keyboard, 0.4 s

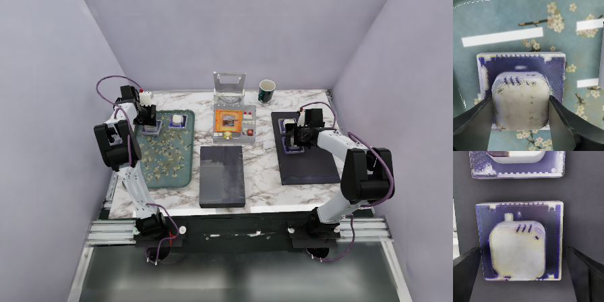R 329 792 497, -4 82 57, 100 1 5, 88. L -386 804 615, 5 84 53, 100 -1 -8, 52. Camera 851, 0 87 49, 100 0 0

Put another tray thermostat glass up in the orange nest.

R> a11 r49 s2 j6 L> d26 r54 s13 k1 l7 x21
